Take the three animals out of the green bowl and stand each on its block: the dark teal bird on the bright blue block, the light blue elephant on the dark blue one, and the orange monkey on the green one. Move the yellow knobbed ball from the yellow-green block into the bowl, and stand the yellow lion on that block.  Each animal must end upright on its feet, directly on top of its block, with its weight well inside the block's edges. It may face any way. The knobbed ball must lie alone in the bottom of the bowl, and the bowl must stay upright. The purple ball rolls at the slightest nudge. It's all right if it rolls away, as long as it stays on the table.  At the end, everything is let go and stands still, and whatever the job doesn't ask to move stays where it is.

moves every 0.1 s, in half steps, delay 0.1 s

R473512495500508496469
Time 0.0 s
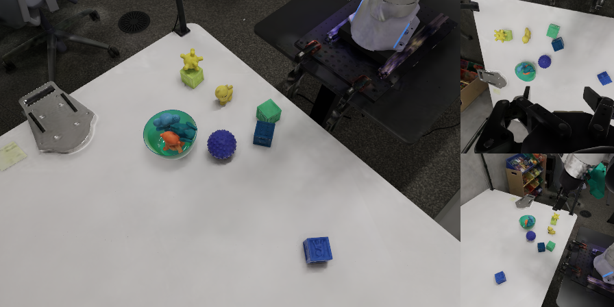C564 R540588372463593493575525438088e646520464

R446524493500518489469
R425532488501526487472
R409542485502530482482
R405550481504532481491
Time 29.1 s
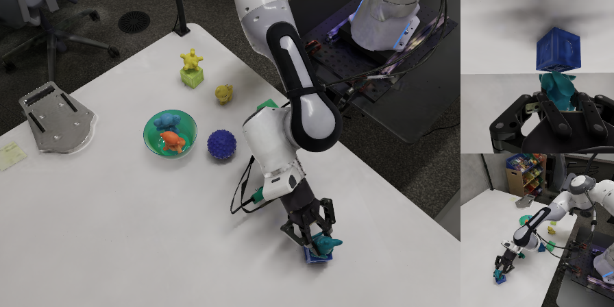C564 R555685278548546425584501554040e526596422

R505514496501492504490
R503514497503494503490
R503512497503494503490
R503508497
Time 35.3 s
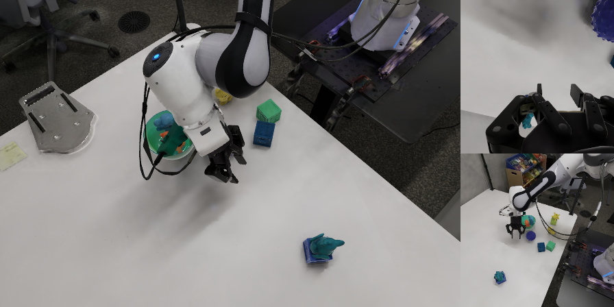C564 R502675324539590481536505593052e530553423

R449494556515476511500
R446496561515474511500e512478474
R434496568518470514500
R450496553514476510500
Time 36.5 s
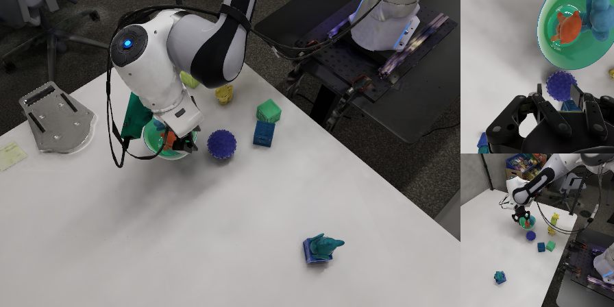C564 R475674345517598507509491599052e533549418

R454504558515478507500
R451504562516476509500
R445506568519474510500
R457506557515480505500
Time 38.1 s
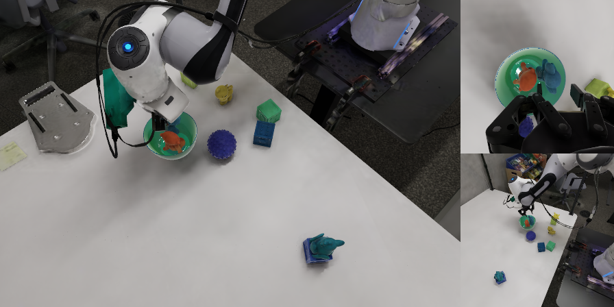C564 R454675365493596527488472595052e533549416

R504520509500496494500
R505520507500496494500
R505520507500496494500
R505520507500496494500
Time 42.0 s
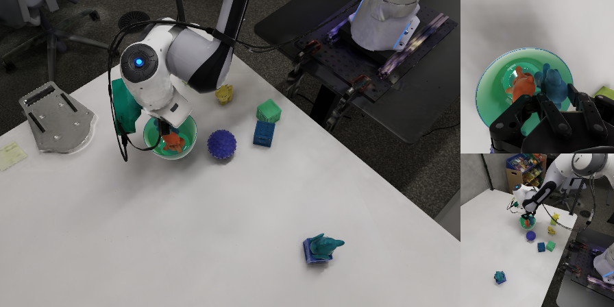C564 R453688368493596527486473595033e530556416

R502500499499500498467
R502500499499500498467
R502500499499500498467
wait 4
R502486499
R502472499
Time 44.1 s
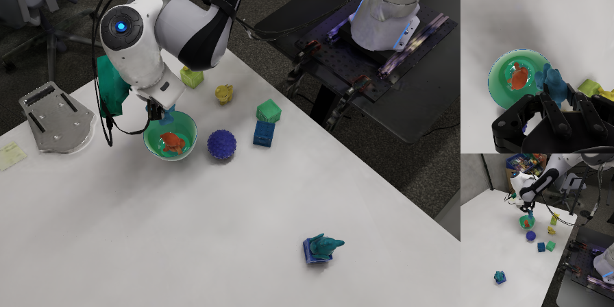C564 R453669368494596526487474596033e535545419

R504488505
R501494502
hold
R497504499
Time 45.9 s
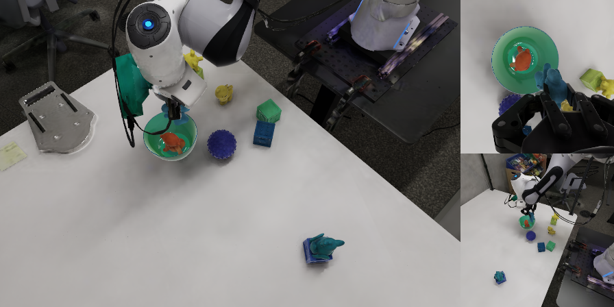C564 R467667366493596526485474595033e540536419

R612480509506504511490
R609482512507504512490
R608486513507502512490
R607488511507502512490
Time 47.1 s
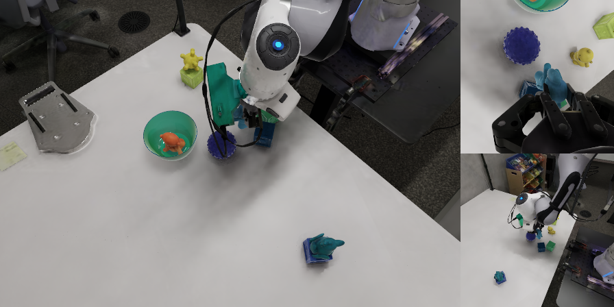C564 R510671365489595530487468594032e554522415

R548504503502500512490e526484479
R533508502502502512490
R525512503502502512490
R520512503502500512490
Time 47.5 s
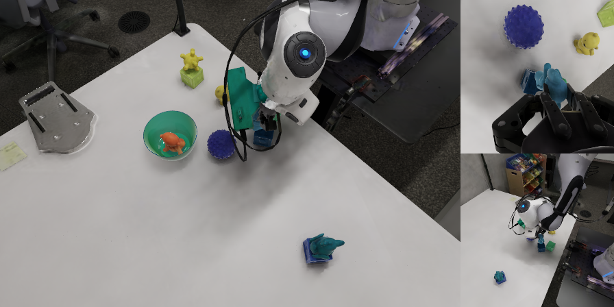C564 R519674365488594532488467594032e556521412

R516512502502500510490
R513512501501500508490
R512512498499500509490
R512514498499500509490
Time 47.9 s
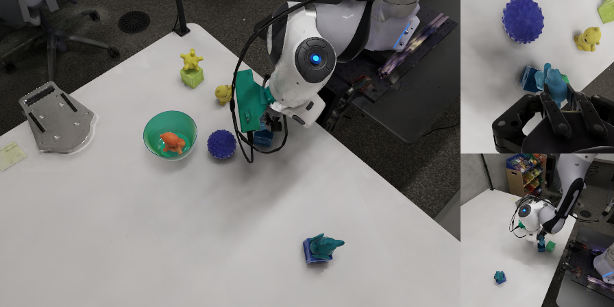C564 R522676365486594533488466593032e557521411

R514516497499500509490
R511514496500500506490
R507510495500500506490
R500506496500500506490
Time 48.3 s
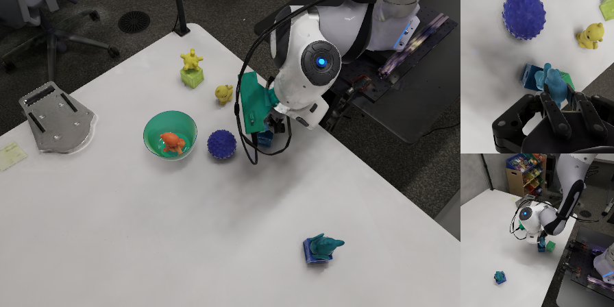C564 R524677365486593533488466593032e556521410

R499502496500500506490
R497502497498500507490
R496502495498500507490
R499502496500500506490
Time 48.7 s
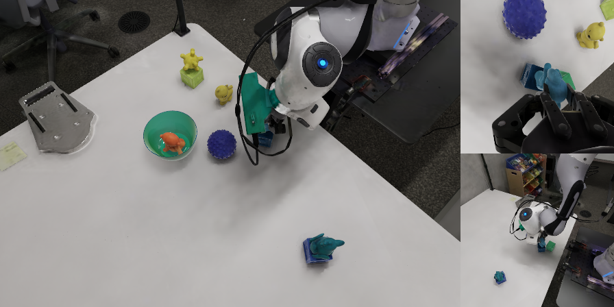C564 R524678365484593532489466593032e556522410

hold
hold
hold
hold
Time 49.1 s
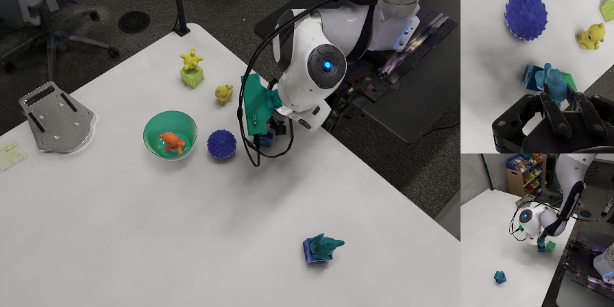C564 R524678364483593532489466593032e556522409

hold
hold
hold
R499498503500500500528
R499498503500500500528
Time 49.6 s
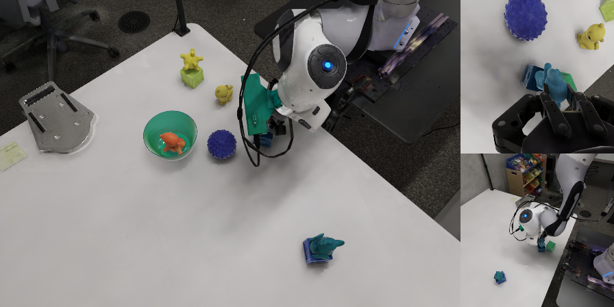C564 R524678365483593532489466593032e556522409

R499498503500500500528
R499498503500500500521
R499498503500500500512
hold
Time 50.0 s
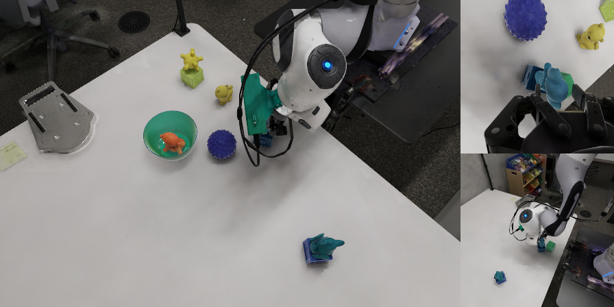C564 R524678365483593532490466593060e556522409

hold
hold
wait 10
R482474486497504499500
R465452475495510498500
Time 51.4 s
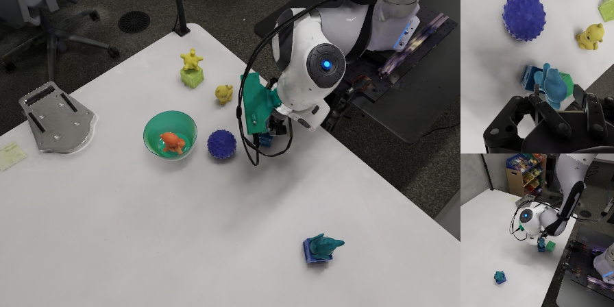C564 R523678365483593532490466593060e556522410

R437452468492514495500
R416460470492516495500
R406478472493516492500
R405496474492516490500
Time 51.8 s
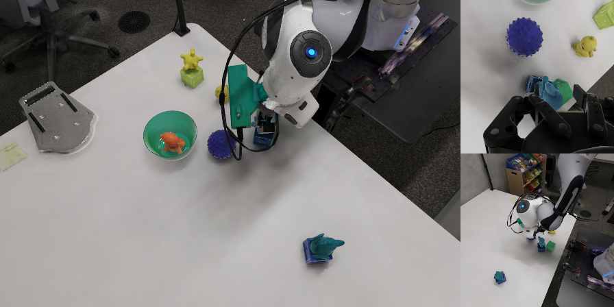C564 R513670362484594530497470595060e557520412

R406510472491518488500
R408522471491518486500
R405530470490518485500
R403534470490518485500
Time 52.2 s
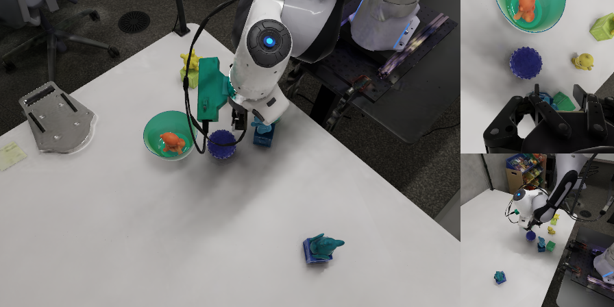C564 R499668360487596527505474596060e553523414

R401536471490518485500
R401540471490518485500
R401542471488518485500
R401544471488518485500
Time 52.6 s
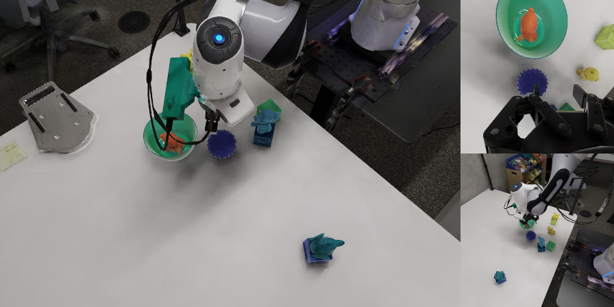C564 R484669358492597523512478597060e546530416

R401548471489518487500
R402550473491518486500e442594482
R408550473491518486500
R429546476493514488500
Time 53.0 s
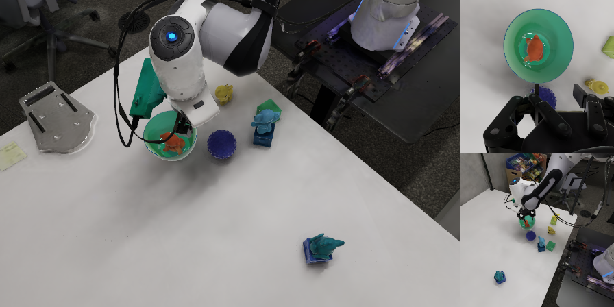C564 R470672357497598518521483596060e539538416

R442550477493510488500
R455552477494508489500
R460550479496508489500
R465548481496506491500
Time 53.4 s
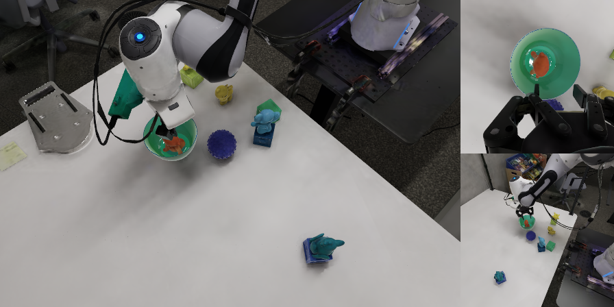C564 R462675356499599515525486596060e535545416

R470544484496506491500
R477542483497504493500
R480538486499504492500
R482538486499504492500
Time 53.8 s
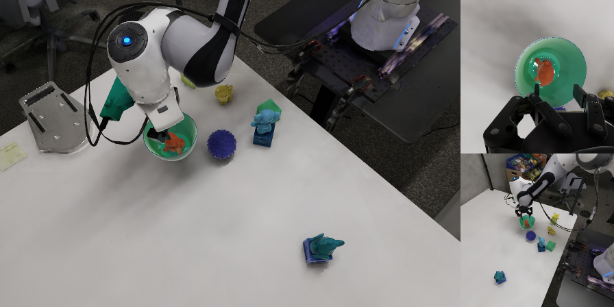C564 R458678355501599513528487595060e533550415

R482536487499504492500
R484536487499504492500
R489532489499502492500
R494530489500500494500
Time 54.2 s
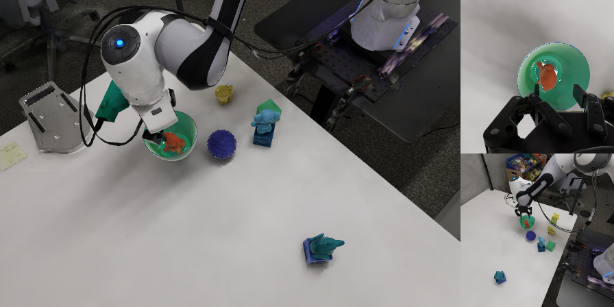C564 R456679355501599513529487595060e532553415

R498528490500500494500
R501526491500500494500
R501526491500500494500
R501524491500500494500
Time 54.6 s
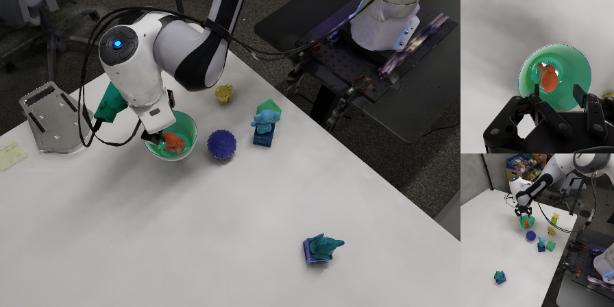C564 R456680354502599512530488595060e532554414

R499522492
R498516494
R497508497
hold
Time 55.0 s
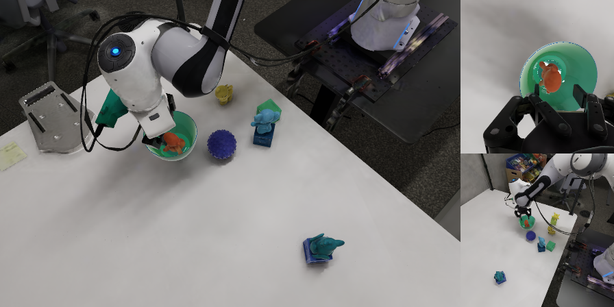C564 R456683353504599512529487595060e531556413

R499496503
R501494502
R503496501
R503496503
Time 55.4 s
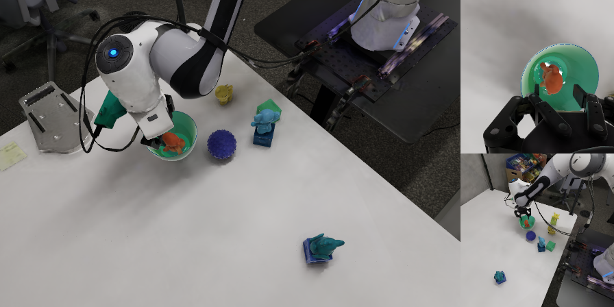C564 R455683353504599512529487595060e531557412

R503498503
R503498503
R503498503
R503498503
R503498503
R506522504
R507548508
R506562511
R503572507
R498564501
R492552497
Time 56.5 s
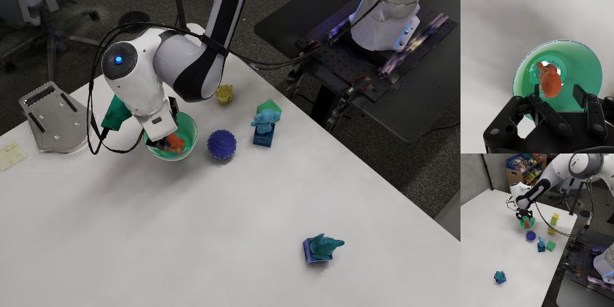C564 R458691356507599513530486594060e530560412

R487538494498498507500
R484530491500498506500
R482522492500498506484
R481516490500498506484
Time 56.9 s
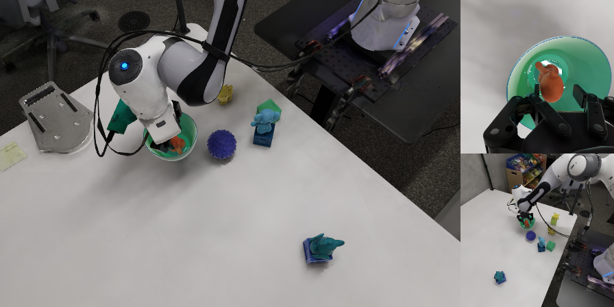C564 R459694356507599513530486594059e529562412

R481514490500498506486
R482514492500498506500
R483514494500498506500
R483514494500498506500
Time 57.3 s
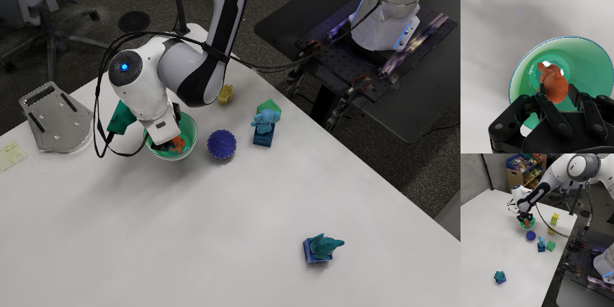C564 R458694356507599513529486594044e529563412

R485514493500498506500
R489510493
R494506496
hold
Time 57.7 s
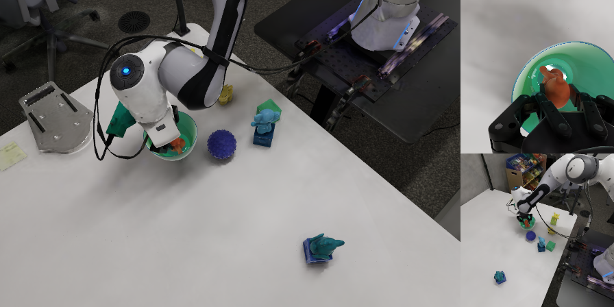C564 R457696355505599513528486595044e529565411

hold
R500496500500502500460
R503496501500502500460
R503498501500502500460
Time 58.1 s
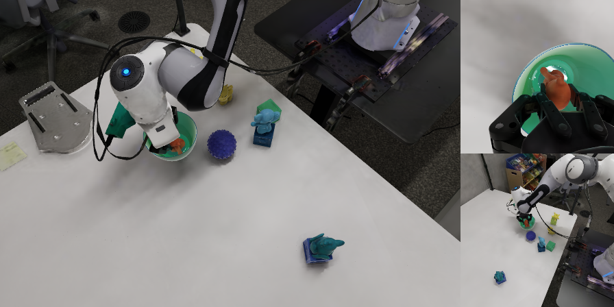C564 R456696355504599513528487595036e529565411

R504498500500502500464
R504498500500502500464
R504498500500500500464
R504498500
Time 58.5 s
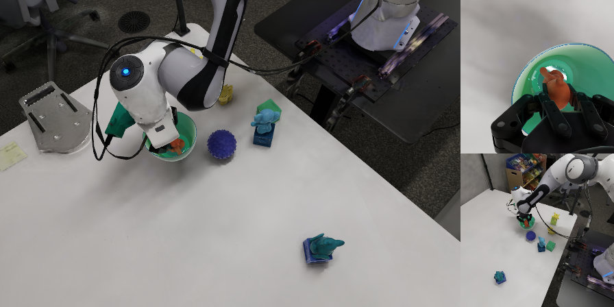C564 R456696355504599513529487595036e529565411

R504498500
R504498500
R504498500
R504482500
R504466500
R505432502
R505402502
R508368505
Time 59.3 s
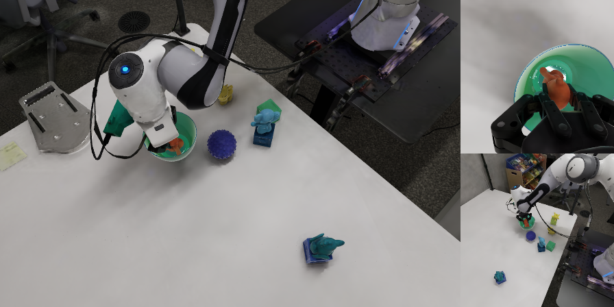C564 R455691354502599512529488595036e530561412

R514346510
R518380514500502494490
R523422515501502491490
R525466516501500491490
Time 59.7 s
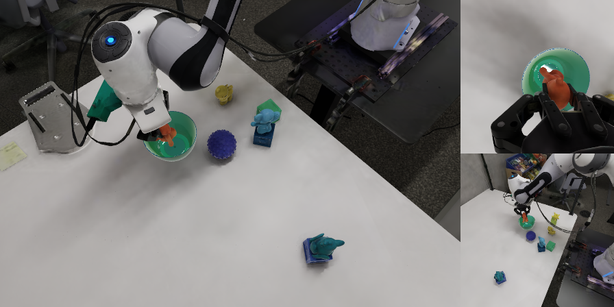C564 R453675353500599513529488595036e532552413

R524492512498500490490
R523500509498500490490
R515498507497500493490
R510494505498500494490
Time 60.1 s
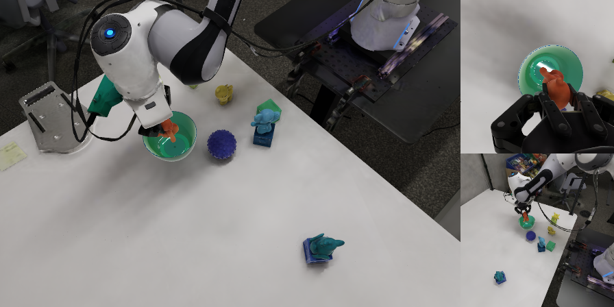C564 R456673355503599513530486594036e533550414

R505492502
R504492500
R502492499
R502496499
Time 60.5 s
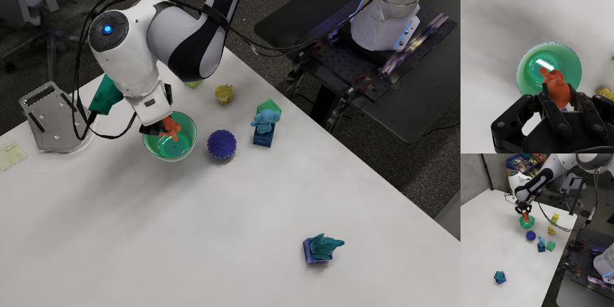C564 R456672355504599512530487595036e533549415

hold
hold
hold
hold
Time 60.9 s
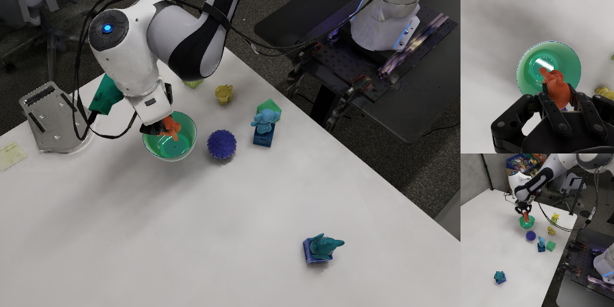C564 R457672355504599512529487595036e534549415

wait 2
R521492516502512499490
R546484532502522499490
R561478541504530499490
R574474549503536501490
R581472549503538503490
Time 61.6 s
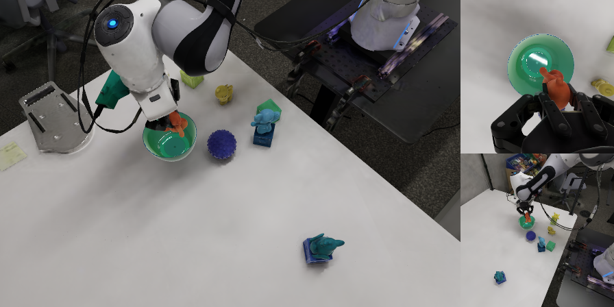C564 R463670360508599514538484591036e536543418

R589474548503540503490
R594476545503542503490
R596478545503542503490
R595478543501542504490
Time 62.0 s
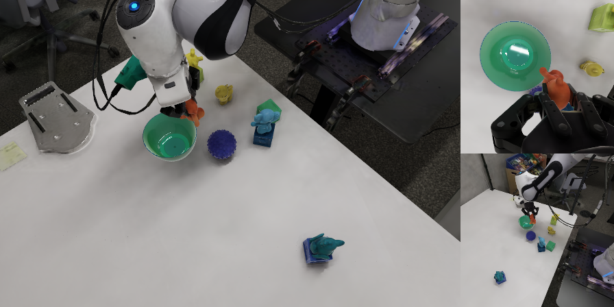C564 R476668367512598514554482582036e542534421

R595482541501542504490
R596482538501542504490
R593484537501542504490
R595486535504542505490
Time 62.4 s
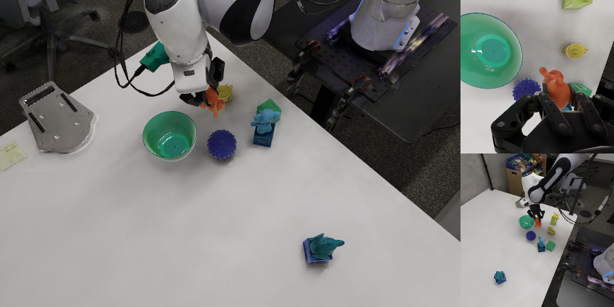C564 R490667373516598513568479570036e548526424

R594488533504542505490
R593490531504542505490
R592496529502542506490
R590500528502542506490
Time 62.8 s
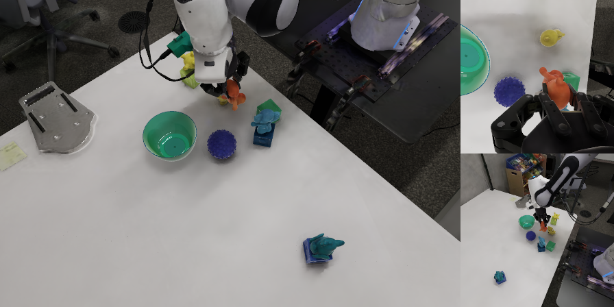C564 R504667379519597513580477555036e555519425

R587504527502542506490
R586514523502542506490
R583524516502542506490
R575528512504540505490
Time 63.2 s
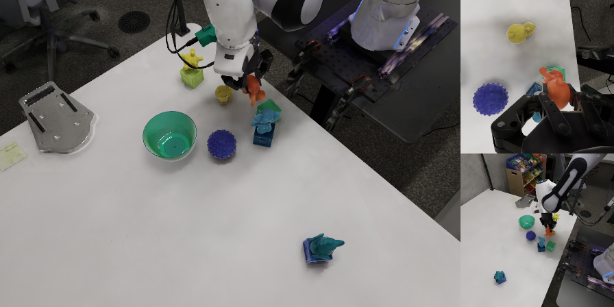C564 R518670384522597510589476538036e560515425

R551522504502530506490
R529528498502522506490
R509532490500516506490
R501536487500512506490
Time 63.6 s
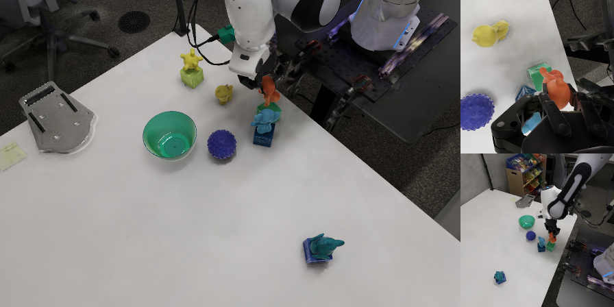C564 R526673386524597509593475528036e561515425

R499540481500508506490e471522479
R498540479500506504490e468524478
R496536478500504504490
R494532479500504504490
